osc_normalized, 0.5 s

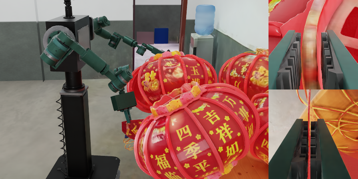R 318 -139 143, 29 -33 -90, 66 75 -7, 3. L 582 448 365, 77 -59 -26, -48 -79 37, 14. Camera 520 -1777 943, -10 93 -34, 99 10 0

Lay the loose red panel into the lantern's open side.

[-0.185, -0.027, 0.369, 0.174, 0.276, -0.330, 1.00, 0.000, 0.000, 0.000, 0.000, 0.000, 0.000, 1.00]
